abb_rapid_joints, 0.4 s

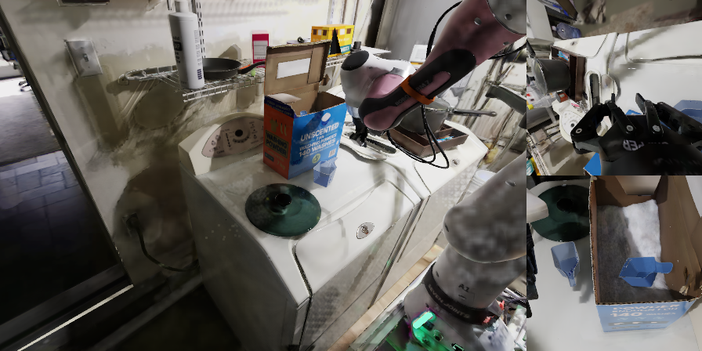R joints -14 -11 -5 -144 -51 136 14, 433 -253 152, 4 -57 -82, -5 82 -57, 51. Camera 1 537 564, 65 -49 -58, -59 -80 2
MoveAbsJ [-14.5,-11.4,-5.1,-143.6,-51.1,135.7,14.1], vmax, fine, tool0;
g_MoveTo 50.8;

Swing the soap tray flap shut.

MoveAbsJ [-17.3,0.3,-4.6,-139.8,-74.9,140.9,36.0], vmax, fine, tool0;
g_MoveTo 44.7;
